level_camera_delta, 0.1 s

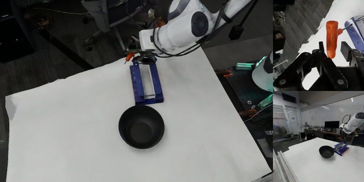R -22 693 583, -58 75 31, 67 66 -35, 40. Camera 840, 0 86 52, 100 0 0

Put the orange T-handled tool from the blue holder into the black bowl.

R496502502500500500501
